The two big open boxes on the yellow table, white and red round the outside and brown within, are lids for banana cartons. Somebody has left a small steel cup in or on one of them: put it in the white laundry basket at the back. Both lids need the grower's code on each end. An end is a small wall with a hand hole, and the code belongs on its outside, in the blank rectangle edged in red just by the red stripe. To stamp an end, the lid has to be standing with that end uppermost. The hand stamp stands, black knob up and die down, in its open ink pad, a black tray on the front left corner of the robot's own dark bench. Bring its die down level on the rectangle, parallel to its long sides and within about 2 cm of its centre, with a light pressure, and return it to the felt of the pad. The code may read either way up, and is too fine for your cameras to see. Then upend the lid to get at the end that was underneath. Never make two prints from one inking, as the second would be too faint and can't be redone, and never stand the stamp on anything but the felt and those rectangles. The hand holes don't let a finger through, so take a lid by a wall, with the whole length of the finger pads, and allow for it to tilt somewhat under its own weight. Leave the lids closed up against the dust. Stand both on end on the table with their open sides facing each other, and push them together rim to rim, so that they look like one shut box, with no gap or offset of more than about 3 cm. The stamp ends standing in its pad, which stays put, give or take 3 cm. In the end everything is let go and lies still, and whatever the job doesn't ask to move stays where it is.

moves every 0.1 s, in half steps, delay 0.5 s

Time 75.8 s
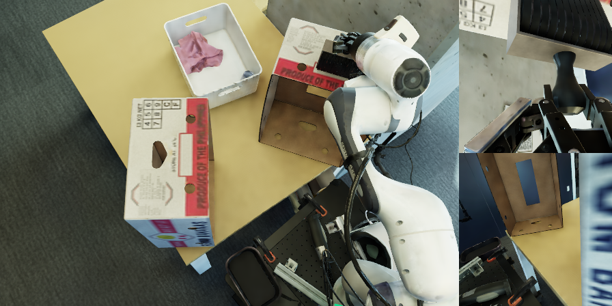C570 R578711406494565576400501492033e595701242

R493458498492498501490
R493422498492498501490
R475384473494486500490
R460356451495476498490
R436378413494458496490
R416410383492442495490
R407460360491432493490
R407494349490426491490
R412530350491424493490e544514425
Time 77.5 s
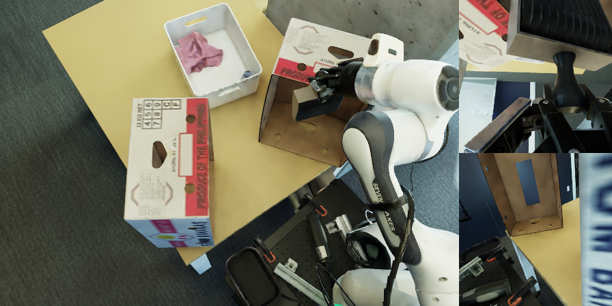C570 R551704367457575550425501434033e605703227

R447608375498430507490
R449606374499430509490e563514486
R451604373500432511490e564512494
R453600373501432513490
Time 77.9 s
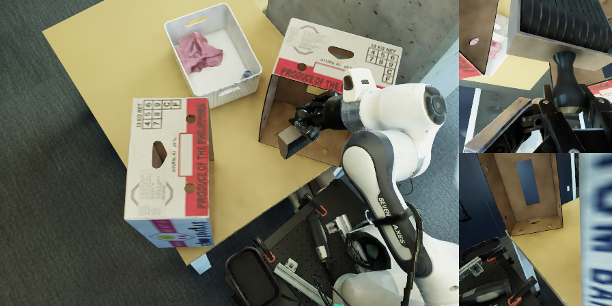C570 R541723351444578529452498412033e612706221

R453598374501434514490
R458596375502436516490
R458596377502438516490
R463594377502438516490
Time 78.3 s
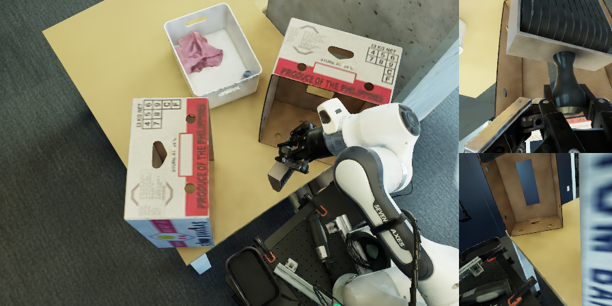C570 R533745334438578507482495402033e619707219

R464594379503440518490
R465594383503440518490
R465594387503442518490
R466598391503444518490
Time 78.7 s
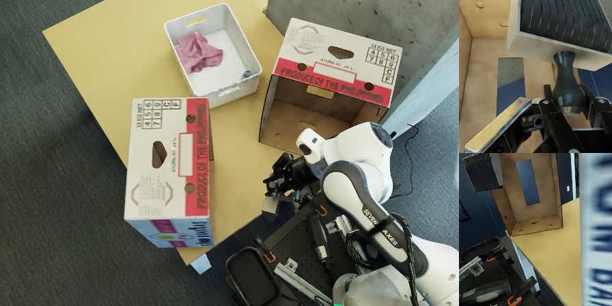C570 R527765316437576485514492401033e626707220

R467600393501446519490
R469604394501448519490
R472606395501448519490
R475602409502454516490
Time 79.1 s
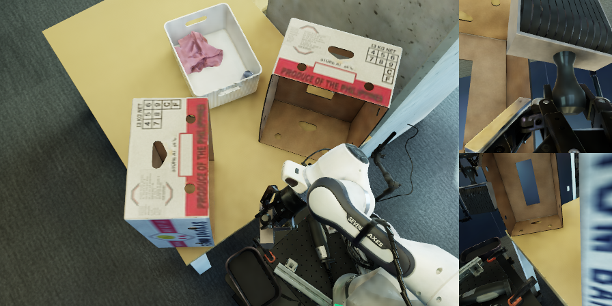C570 R524785296442574466543492410033e629707223

R478594421501460514490
R479580441501470513490
R478568455500476511490
R476548471500482511490
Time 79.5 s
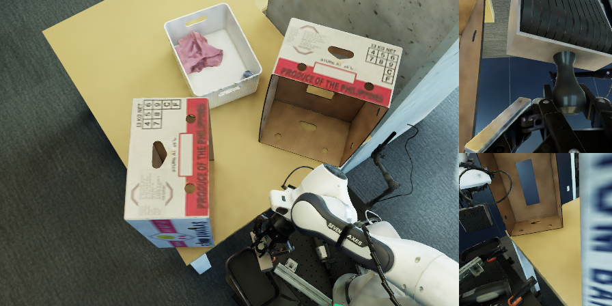C570 R523804279449570451565494424033e628704231

R473534480500486511490
R470512490500490511490
R468494495500492511490
R467482498500494511490
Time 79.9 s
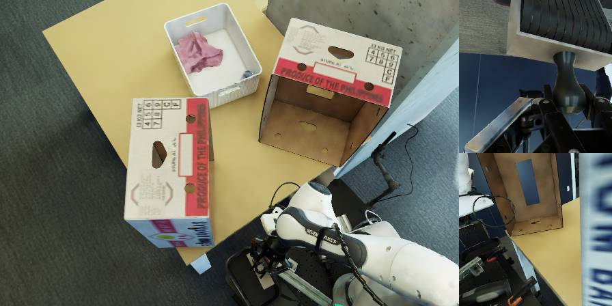C570 R525821266457569442578496437033e621701240

R463476499500496511490
R464474501500496511490
R464474501500496511490
R468476502501496508490
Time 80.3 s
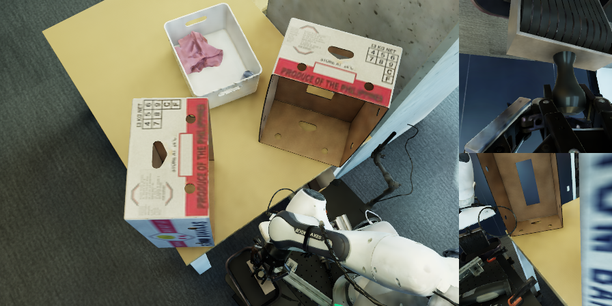C570 R526830263460569440581496442033e615699246

R478482498500498506490
R488490496
R497496497
hold
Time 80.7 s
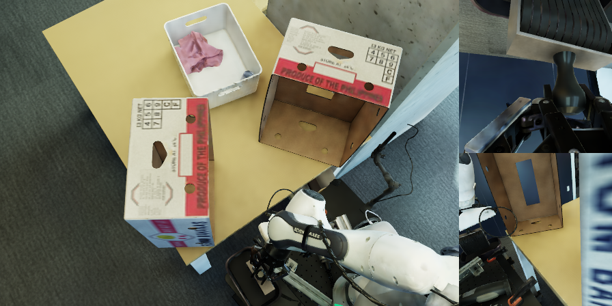C570 R525830263459569440582497442033e614699247

hold
hold
hold
hold
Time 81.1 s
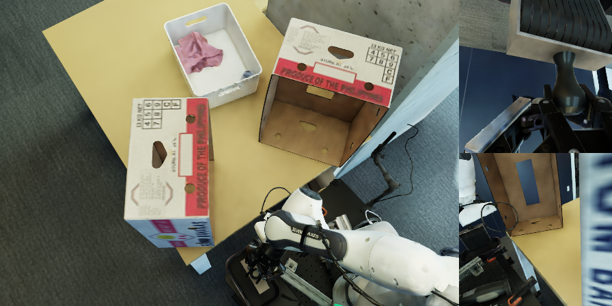C570 R521827263458568440582501443033e614699247

hold
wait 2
R501518502
R501532504
R503544503
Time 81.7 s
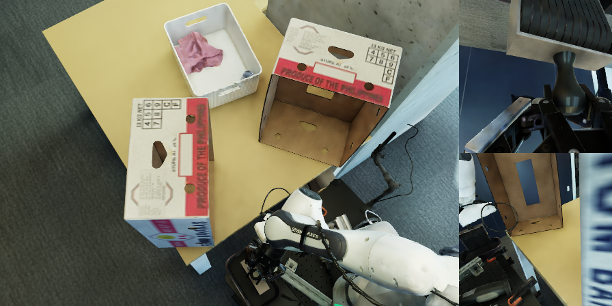C570 R521828263458568439582500443033e613699247

R504548505
R501548508
R500542511
R498532511
R498528511
R497528510
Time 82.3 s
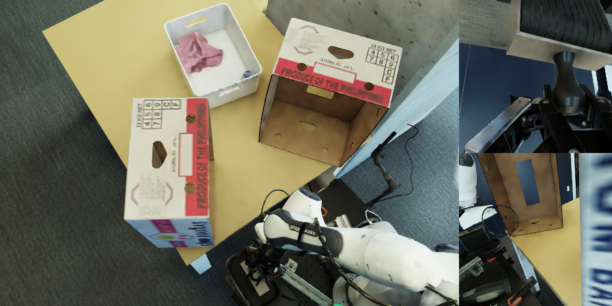C570 R521830262457566438583500444033e611699249

R497524510
R499524509
R499524509
R499522509
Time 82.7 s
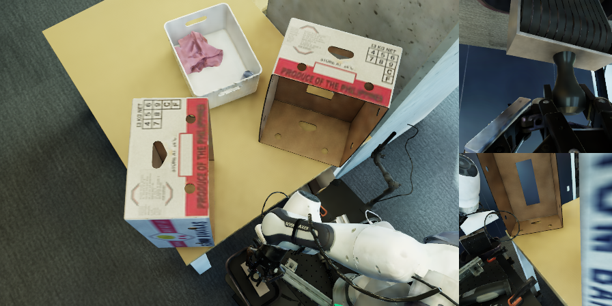C570 R522835262457565438583500443033e607699253

R498518507
R498516507
R501516508
R501516508
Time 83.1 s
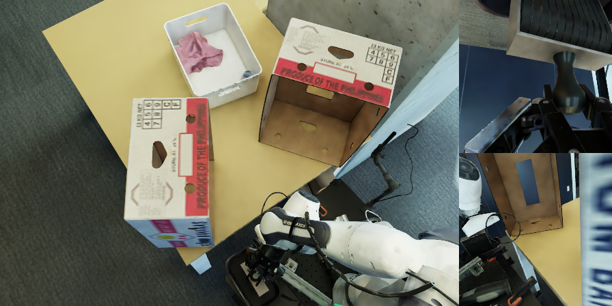C570 R522837262457565438582500443033e604699255

R501516508
R501516508
R500516506
R502514506
R503514507
R503514507
R503514507
R503498507
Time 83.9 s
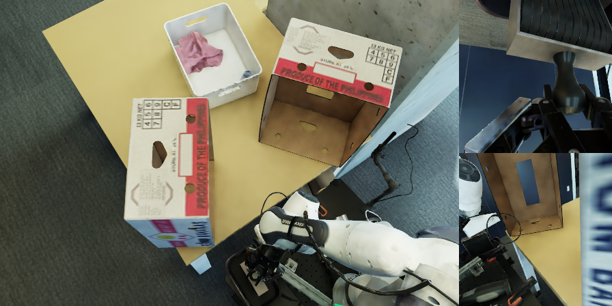C570 R521837262457565438582500443033e604699255

R503482507
R503450507503500497490
R505418502
R506370515
R509332522499504498490
R513312538499510496490
R518306547500512496490
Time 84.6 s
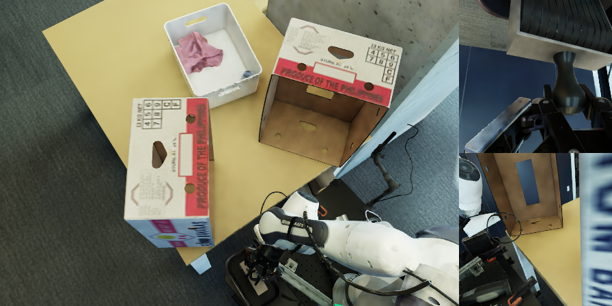C570 R521837263457566438582501443033e604699255

R523310549499514492490
R524316551498514490490
R525324553498514488490
R524328555498516488490
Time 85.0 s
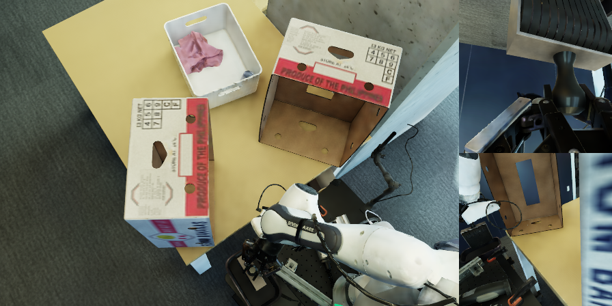C570 R518823267457567439583501444033e612699248

R522332558497516486490
R519334561497516486490
R518334562497516486490
R516336563499518486490
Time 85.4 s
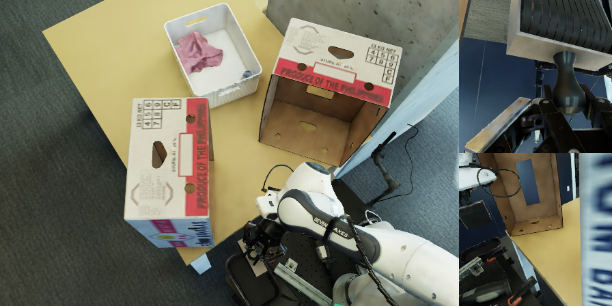C570 R518797276453567443579502438033e624702236

R512336564499518486490
R510338565498518484490e487490533
R505340567498518484490e479486545
R498342572498520484490
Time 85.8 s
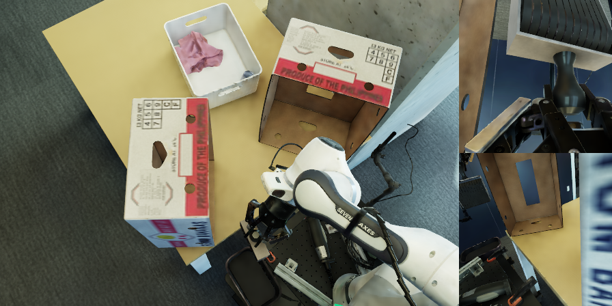C570 R517772286450568447574501433033e627704232

R489344571499520486490
R483346571497520486490
R473348573498520488490
R465350576498520488490
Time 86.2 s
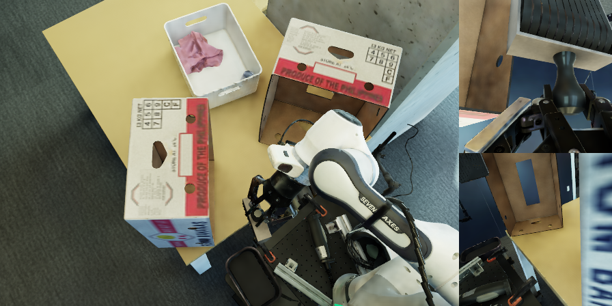C570 R517748295446570453568502426033e627703233

R449356578498520490490
R436360578497520493490
R415376580496518495490
R395388577495518498490
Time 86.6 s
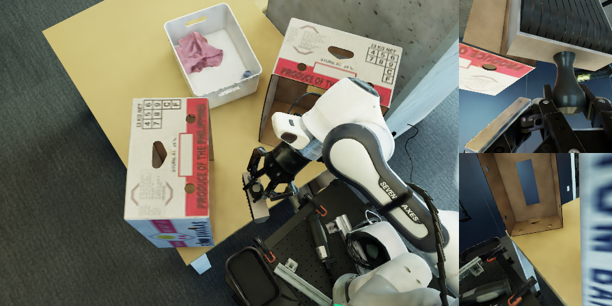C570 R514724305442571459560503420033e622701239

R371418578492516501490
R354444578491514504490
R358484577490512502490
R367516573490512502490
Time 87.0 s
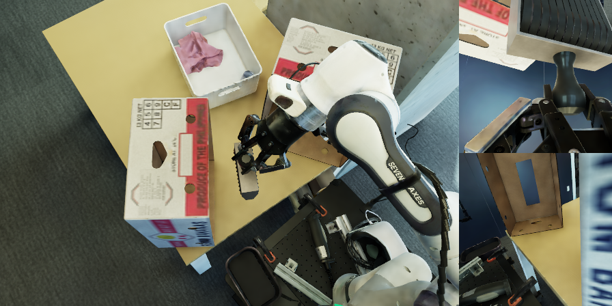C570 R506703316438571466552505415033e614699250

R397536560491510499490
R423544545491508499490
R451536530493508498490
R469526519495508498490
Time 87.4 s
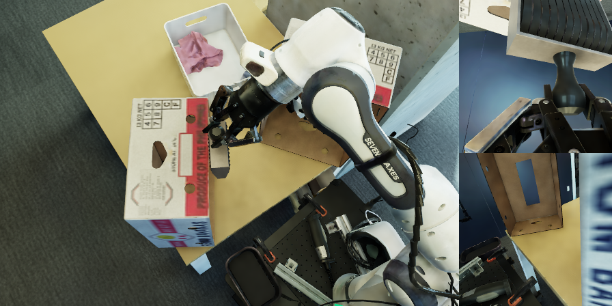C570 R489692326434568469547505412033e602701265

R484508508496506500490
R493496503497506499490
R498490501498506501490
R500488500498506501490
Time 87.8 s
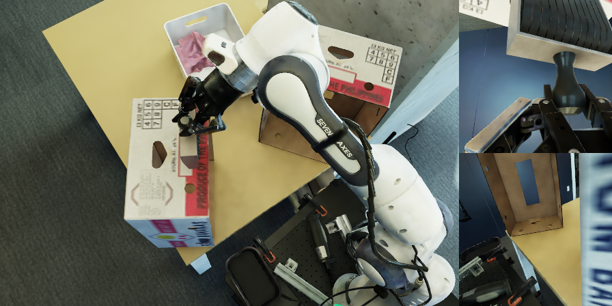C570 R473700334434567467546502411033e591705276

R500488500498506501490
R500488500
R500490500
R501492497
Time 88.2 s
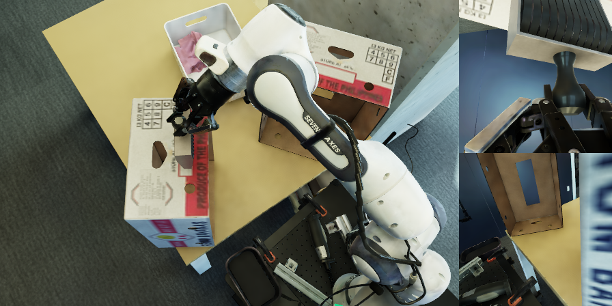C570 R470703336434567467546501411033e589706278

R501494497
R503498497
hold
hold
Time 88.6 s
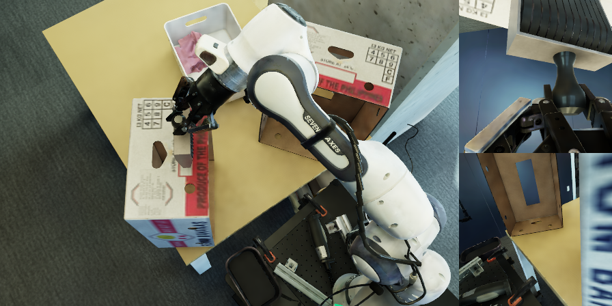C570 R470703336433567467545501411033e589706278

hold
hold
hold
hold
